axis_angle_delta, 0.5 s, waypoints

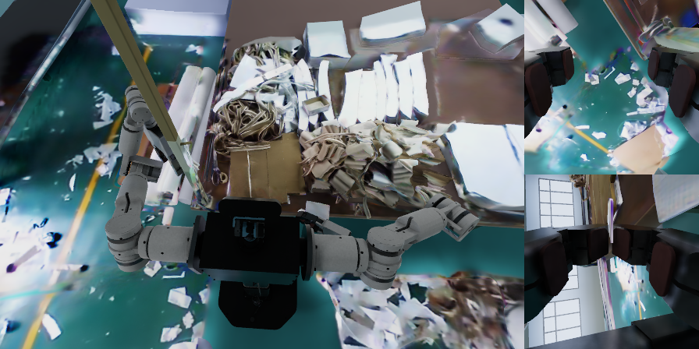R 286 -196 40, 49 83 -26, -13 -22 -97, 13. L 436 440 222, -10 -2 -100, -65 -75 8, 102. Camera -199 -45 1393, 46 3 -88, 6 -100 0

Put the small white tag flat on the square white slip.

right position: 4.4 -5.9 1.5; rotation: 0.42 0.89 -0.19 41.2; gripper: 1.3
left position: 0.0 0.0 0.0; rotation: 0.57 -0.76 -0.30 0.1
